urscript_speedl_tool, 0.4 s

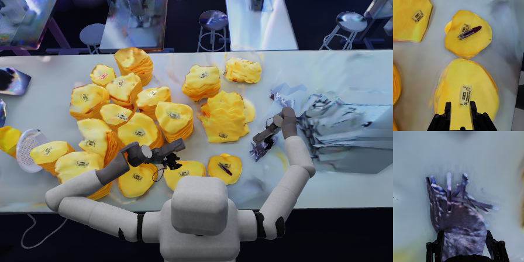R 381 1277 615, -18 98 -10, -55 -2 84, 65. L -97 1094 429, 55 82 18, 32 0 -95, 29. Camera 1309, -1 88 48, 100 1 0

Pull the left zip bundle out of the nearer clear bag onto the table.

speedl(in_tool([0.108, -0.085, 0.023, 0.15, 0.03, -0.58]), a=5) # right
rq_move(30) # right
speedl(in_tool([0.000, 0.000, 0.000, 0.00, 0.00, 0.00]), a=5) # left
rq_move(146) # left
